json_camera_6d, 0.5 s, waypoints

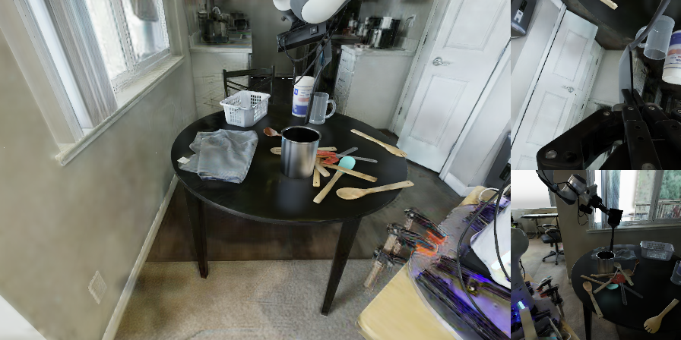R 207 -391 751, 58 12 81, -81 -3 58, 2. Camera 549, 2 -83 -56
{"arm": {"position": [0.207, -0.391, 0.751], "rotation": [-0.092, 0.992, -0.082, -0.813, -0.028, 0.582], "gripper": 0.002}}

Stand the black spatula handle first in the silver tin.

{"arm": {"position": [0.213, -0.282, 0.804], "rotation": [-0.099, 0.992, -0.080, -0.818, -0.036, 0.575], "gripper": 0.000}}
